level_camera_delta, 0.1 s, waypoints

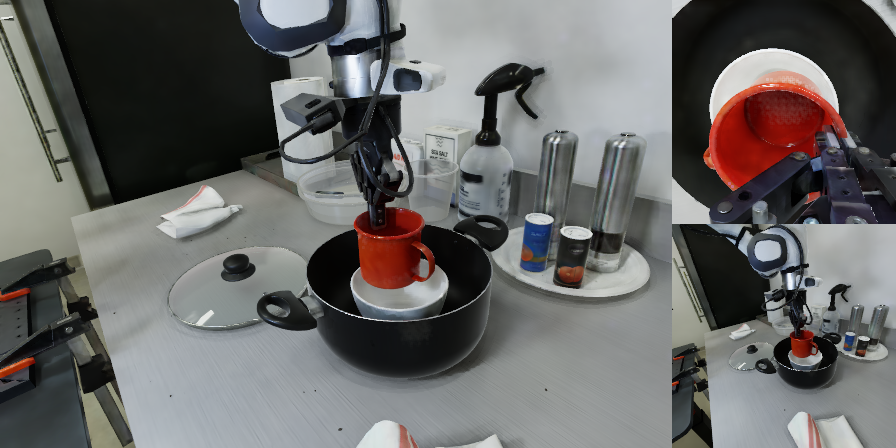R 35 237 499, 0 100 -3, -31 3 95, 4. Camera 390, -4 43 90, 100 10 0

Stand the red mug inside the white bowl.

R504544500500499499496
